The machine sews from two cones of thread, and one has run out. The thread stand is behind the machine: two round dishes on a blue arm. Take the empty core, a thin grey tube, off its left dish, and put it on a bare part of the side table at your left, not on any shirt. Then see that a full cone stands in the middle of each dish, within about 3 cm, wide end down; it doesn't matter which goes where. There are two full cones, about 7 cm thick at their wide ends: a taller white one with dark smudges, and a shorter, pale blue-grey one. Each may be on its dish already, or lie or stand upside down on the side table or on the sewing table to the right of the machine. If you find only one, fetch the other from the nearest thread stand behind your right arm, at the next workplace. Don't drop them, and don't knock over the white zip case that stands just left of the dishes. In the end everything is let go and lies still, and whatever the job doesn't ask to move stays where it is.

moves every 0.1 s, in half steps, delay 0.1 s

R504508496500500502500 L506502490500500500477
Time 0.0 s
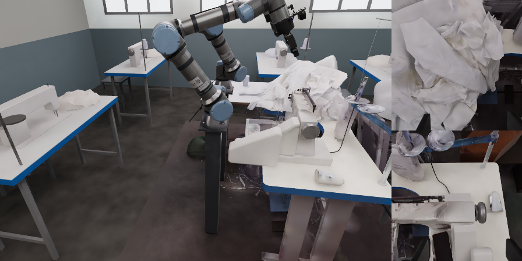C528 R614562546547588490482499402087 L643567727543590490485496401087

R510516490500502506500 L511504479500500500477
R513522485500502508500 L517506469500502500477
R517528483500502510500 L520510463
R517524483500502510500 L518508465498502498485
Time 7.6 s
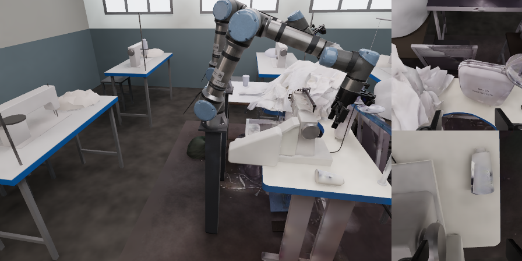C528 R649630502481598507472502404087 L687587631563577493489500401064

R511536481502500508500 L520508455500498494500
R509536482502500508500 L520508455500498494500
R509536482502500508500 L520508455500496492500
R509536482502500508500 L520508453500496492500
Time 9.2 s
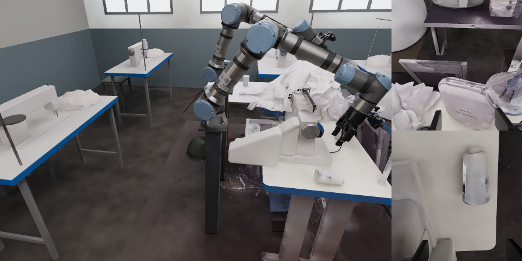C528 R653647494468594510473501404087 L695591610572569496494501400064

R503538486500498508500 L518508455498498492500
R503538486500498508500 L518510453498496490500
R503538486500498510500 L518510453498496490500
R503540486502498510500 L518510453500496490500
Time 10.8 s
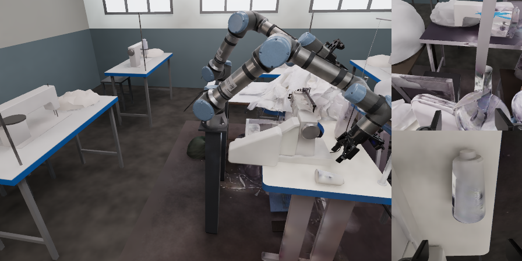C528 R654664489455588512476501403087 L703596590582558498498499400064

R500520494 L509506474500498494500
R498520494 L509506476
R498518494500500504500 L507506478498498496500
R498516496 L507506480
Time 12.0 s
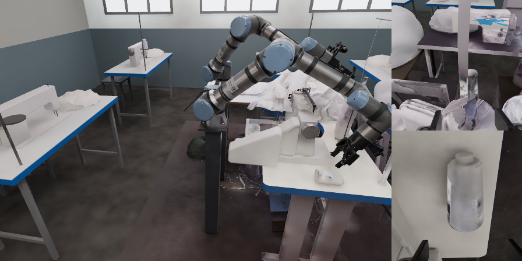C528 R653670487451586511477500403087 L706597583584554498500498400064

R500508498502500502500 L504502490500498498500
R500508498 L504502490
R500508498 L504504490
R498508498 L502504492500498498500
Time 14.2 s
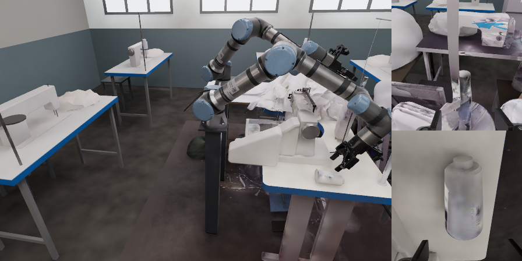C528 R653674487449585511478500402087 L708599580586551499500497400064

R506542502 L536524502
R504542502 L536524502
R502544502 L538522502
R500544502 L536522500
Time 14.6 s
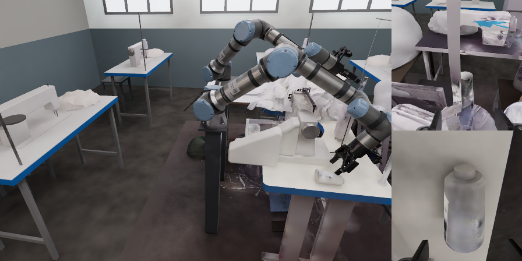C528 R654680486449585510480500402087 L713602580585552499500497400064

R500542502 L534520500
R500538502 L532520500
R500534502 L530518501
R500532502 L526516501498500502500
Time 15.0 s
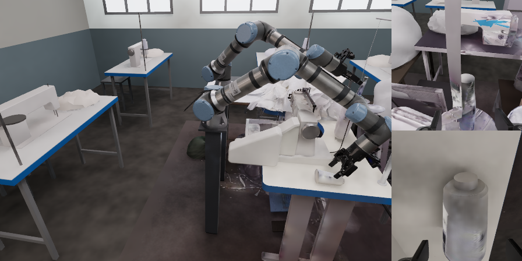C528 R654684486449585510480500402087 L716605580585552499500497400064

R500528502 L524514501
R500526502 L522512501
R500524502 L520512503
R500522502 L518512503
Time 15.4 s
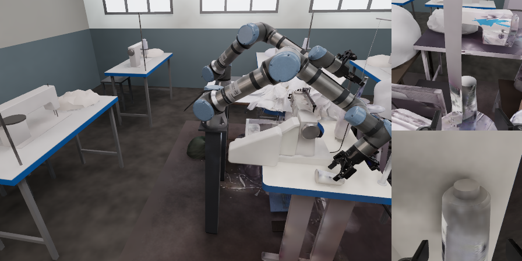C528 R654687486449585510480500402087 L719606580585552498500497400064

R500520502 L516510503
R500518502 L516510501
R500516502 L514508501
R500514502 L514508501
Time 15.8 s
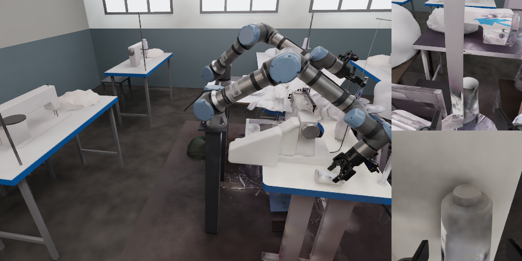C528 R654690486449585510480500402087 L721607580585553498500496400064

R500514502 L512506501
R500512502 L510506502
R500512502 L510506502
R500510502 L510506502
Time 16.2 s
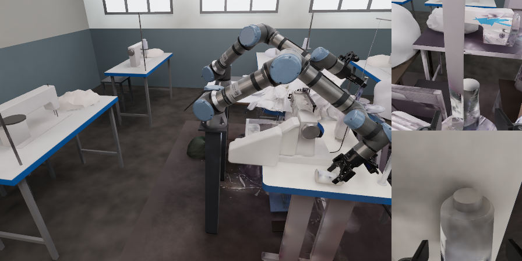C528 R654691486449585510480500402087 L722608580585553498500496400064

R500510502 L510506502
R500510502 L508504502
R500510502 L508504502
R500510502 L508504502
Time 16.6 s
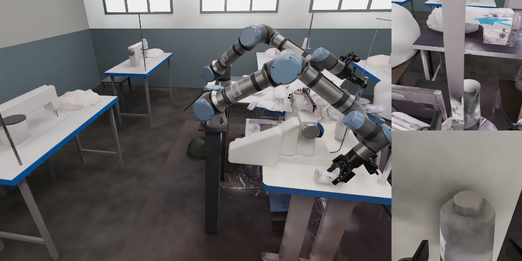C528 R654693486449585510480500402087 L723609580585553498500496400064

R500510502 L508504502
R500510502 L508504502
R500510502 L508504502
R500508502 L508504502
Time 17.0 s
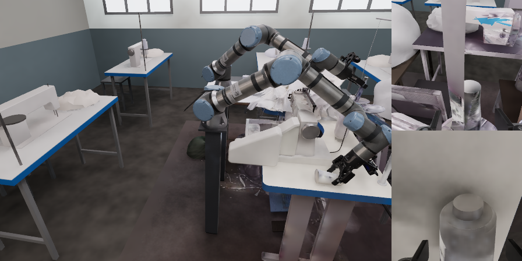C528 R654694486449585510480500402087 L724609580585553498500496400064

R500506502500500500460 L506504502500500500460
R500504502500500500460 L506502502500500500460
R500502502500500500460 L504502502500500500460
hold
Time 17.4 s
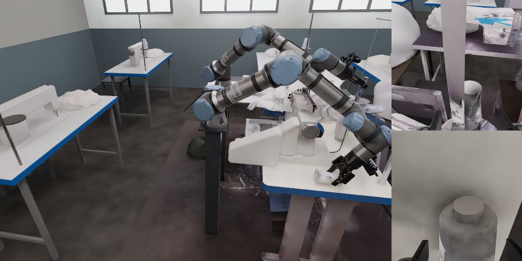C528 R654694486449585510480500402082 L724610580585553498500496400061

R500500502500500500460 L502500502500500500460
R500500502500500500460 L502500502500500500460
R500500502502500500460 L502500500500500500471
R500500502502500500460 L500500500500500500474
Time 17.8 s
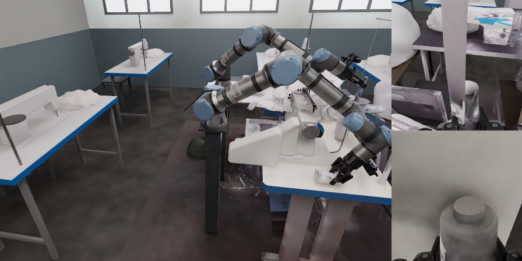C528 R654694486449585510480500402059 L725610580585553498500496400026

R500500502502500500460 L500500500500498500474
L500500500500498500474
hold
hold
hold
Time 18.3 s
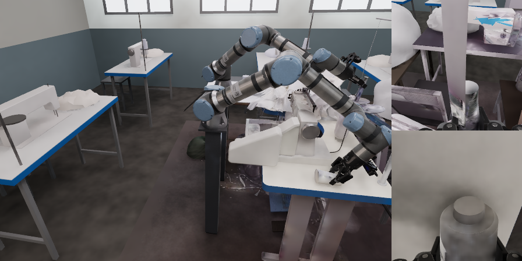C528 R654694487449585510480500402059 L725610580585553499501496400026

hold
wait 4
R500484500 L500472500
R500466500 L500442500
R500444500 L489412521504502510490
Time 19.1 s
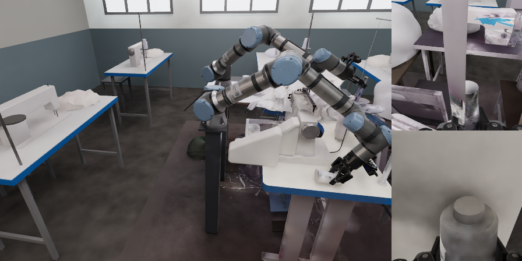C528 R654694487449585511480500402059 L725609580585553499501497400026

R502426498 L478384541509504518490
R504428498 L474400549511504520490
R504436500500500498490 L471424553511504520490
R506448500498500496490 L470450551509504520490
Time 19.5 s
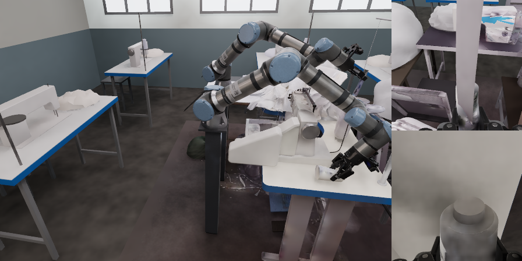C528 R654688487449585511480500402059 L723599583582557500500500400026

R506456500 L472468547509504518490
R506460502498502494490 L474476545507504516490
R506464502 L474480545507504516490
R506464502 L474482545507502516490
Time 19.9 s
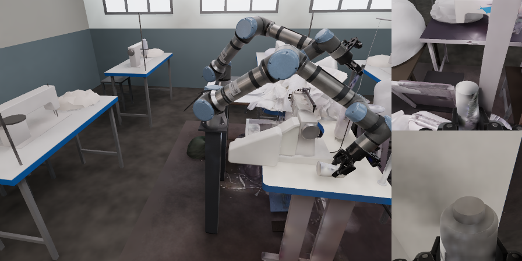C528 R655683487450586510480500402059 L720595589577563501499504400026

R506466502 L476484541507502514490
R506466502500502496490 L476488541507502514490
R508466504500502494490 L476492541505502514490
R510466504500502492490 L474494543505502514490
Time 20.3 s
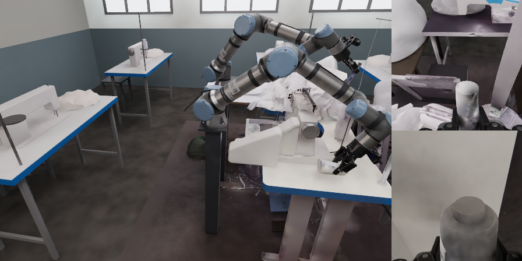C528 R655679487451587510479500402059 L717593594573568503497507400026

R510466504500502492490 L474494543505502514490
R510466504500502492490 L474496545505502514490
R510466504498502492490 L472496545505502514490
R510464504498502492490 L472496545505502514490
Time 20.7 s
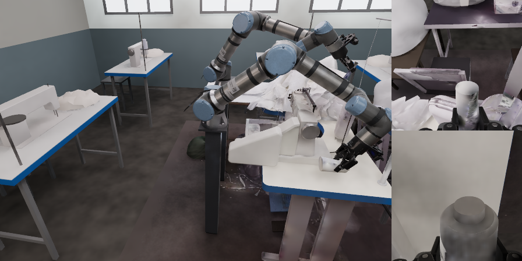C528 R656676488454588511479500402059 L714593599569572504496509400026

R510464504498502492490 L472496543505502514490
R512466505498502492490 L472498543505502514490
R512466505498502492490 L472500543505502514490
R512466505498502492490 L472500543505502514490
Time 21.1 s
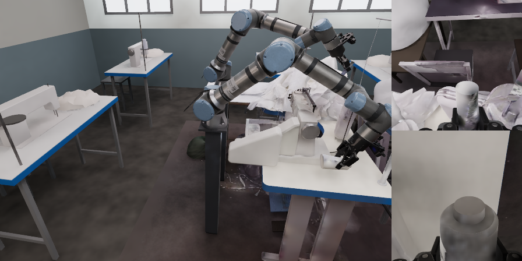C528 R657672488456589510478500402059 L711593604565576505495511401026

R512466507498502492490 L472502543505502514490
R512466507498502492490 L472502543505502512490
R512466507498502492490 L472502543503502512490
R512466507498502492490 L472502543503502512490
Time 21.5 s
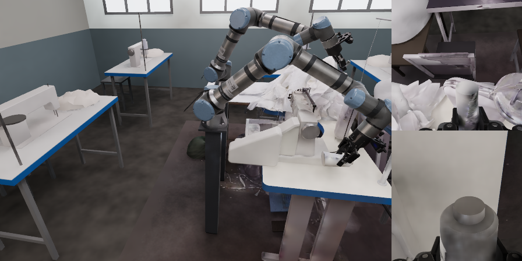C528 R659669489459591510477500403059 L708594609561579506494513401026

R512466505500504492490 L472502541503502512490
R512466507498504490490 L472504541503502512490
R514466507498502490490 L470504541503502512490
R514468507498502490490 L470506541503500512490
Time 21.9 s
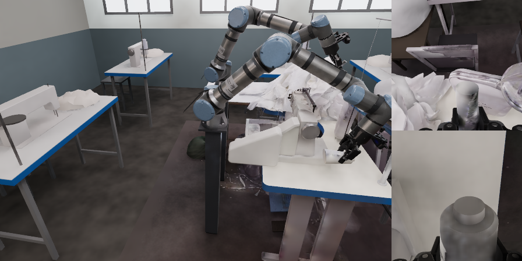C528 R660666490462592509476500403059 L704595614557582507492514401026

R514468509498502490490 L470506541503500512490
R514468509498502490490 L472506541503500512490
R514468509498502490490 L472506541503502512490
R514468509498502490490 L472506543503502512490
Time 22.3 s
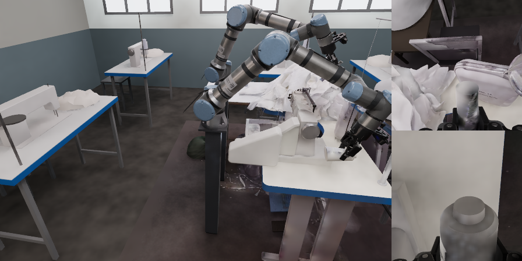C528 R662662491466594509475500403059 L701596620552585508491515401026

R514468509498502492490 L472506541503502512490
R514468509498502492490 L472508541503502512490
R514468509496502492490 L472508541501502512490
R515468511496502490490 L472510541500502510490
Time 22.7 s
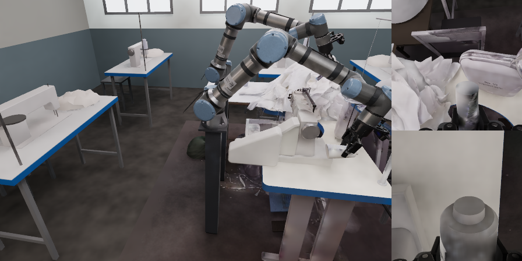C528 R663659492469595508475500403059 L698597624548587509490516402026

R515468511496502490490 L472510541500502510490
R515468511496502490490 L472510541500500510490
R515468511496502490490 L472510541500500510490
R515468511498502490490 L470512541500500510490
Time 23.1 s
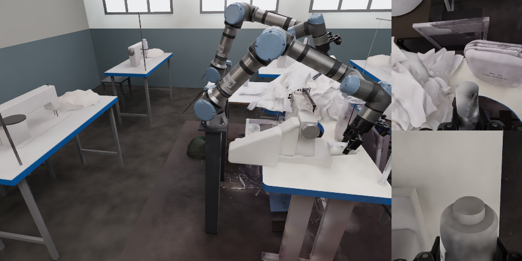C528 R665656493472596506474499403059 L695599629544589509489516402026

R515468511498502490490 L472512541500502510490
R515470511498502492490 L472512539500502510490
R515470511496502492490 L472512539500502510490
R515470513496502492490 L472512539500502510490
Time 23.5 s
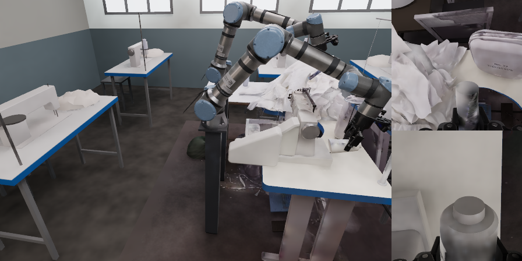C528 R666653495475597505473499404059 L691601634540591509488516402026

R515470513496502492490 L472514539500500510490
R515470513496500490490 L472514541500500510490
R515470513496500490490 L474514541500500510490
R515470513496500490490 L474514541498502510490
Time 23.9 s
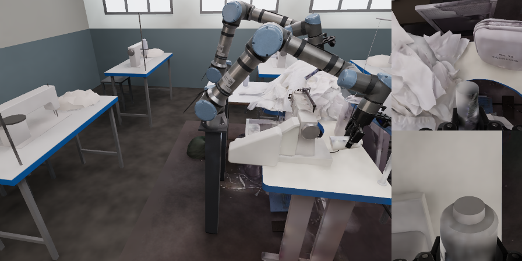C528 R668650497479598504472498404059 L688603639536593510487516402026

R515470513494502490490 L474514539498502510490
R515470513494502492490 L474516539498502508490
R515472513494502492490 L474516539498502508490
R515472513496502492490 L474516539498502508490
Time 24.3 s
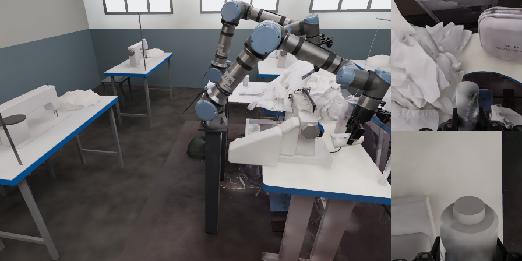C528 R670647498482598502472497404059 L685605644532594509485515402026

R515472515496502492490 L474516539498502508490
R517472515496500492490 L474516539498500508490
R517472515494500492490 L474518539498500508490
R517472515494500490490 L474518539498500508490
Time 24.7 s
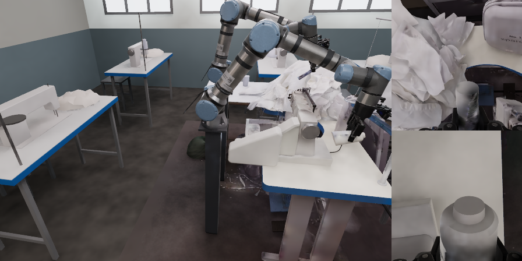C528 R672645500485599500471496404059 L682607649529595509484514402026

R515472515494502490490 L474518539498502508490
R515472515496502490490 L474518537498502508490
R515472515496502492490 L474518537498502508490
R515472515496502492490 L474518537498502508490
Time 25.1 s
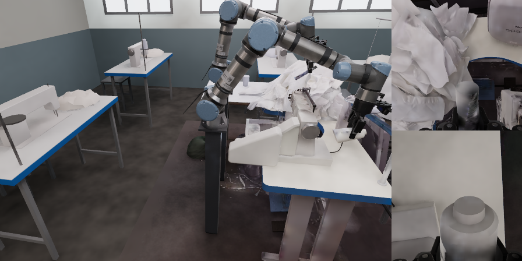C528 R673642502488599498471495405059 L679610653526596509484513402026

R515472517494500492490 L474520537498500508490
R515472517494500492490 L474520539498500508490
R515474517494500492490 L474520539498500508490
R515474517494500492490 L476520539498502508490
